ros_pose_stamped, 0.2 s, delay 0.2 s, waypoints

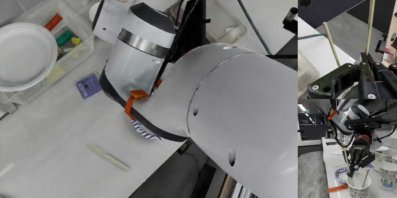R 284 -372 156, -78 -31 -54, -37 93 -1, 5. Camera 319 -20 768, 15 -29 -95, -90 -44 0
pose: {position: {x: 0.2835, y: -0.3718, z: 0.1564}, orientation: {x: 0.162, y: -0.862, z: 0.093, w: 0.471}}
gripper: {position: 0.0046}

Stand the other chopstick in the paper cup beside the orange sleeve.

pose: {position: {x: 0.2905, y: -0.3699, z: 0.1455}, orientation: {x: 0.153, y: -0.866, z: 0.082, w: 0.469}}
gripper: {position: 0.0001}
